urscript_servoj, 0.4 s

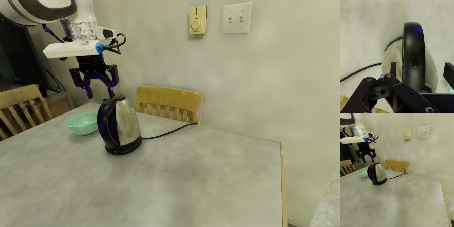R joints 12 14 -13 -108 5 124 -30, 622 2 257, 2 1 -100, -43 90 0, 71. Camera 278 -465 443, 77 46 -45, 48 -87 -7
servoj([0.2126, 0.2492, -0.2278, -1.8801, 0.0793, 2.1662, -0.5283])
rq_move(50)

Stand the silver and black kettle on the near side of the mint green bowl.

servoj([0.2169, 0.3425, -0.2241, -1.7546, 0.0835, 2.1100, -0.5228])
rq_move(51)
